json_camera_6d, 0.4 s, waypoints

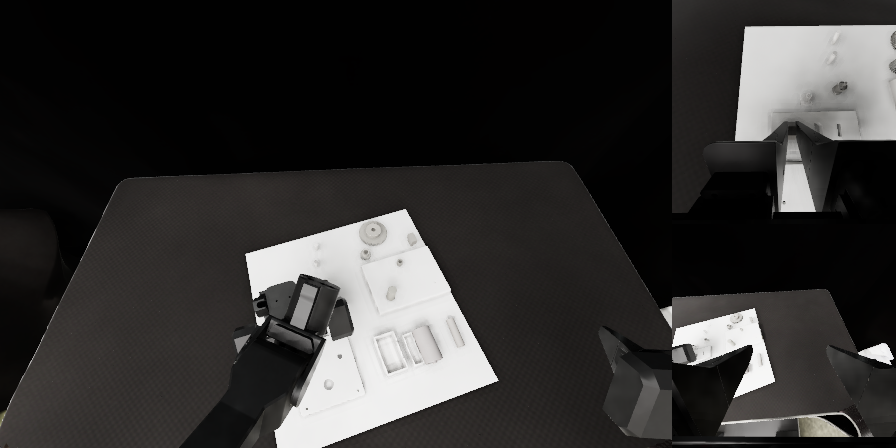R 314 113 299, 4 -29 96, 100 4 -4, 86. L -75 177 565, -12 3 99, 96 -26 13, 7. Camera 605, -3 -55 -84
{"right": {"position": [0.314, 0.113, 0.299], "rotation": [0.024, -0.958, -0.287, 0.999, 0.035, -0.036], "gripper": 0.086}, "left": {"position": [-0.075, 0.177, 0.565], "rotation": [-0.263, -0.965, -0.002, 0.957, -0.261, 0.127], "gripper": 0.007}}

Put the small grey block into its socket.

{"right": {"position": [0.314, 0.113, 0.299], "rotation": [0.024, -0.957, -0.288, 0.999, 0.035, -0.036], "gripper": 0.086}, "left": {"position": [-0.075, 0.180, 0.571], "rotation": [-0.259, -0.966, 0.005, 0.958, -0.257, 0.124], "gripper": 0.000}}
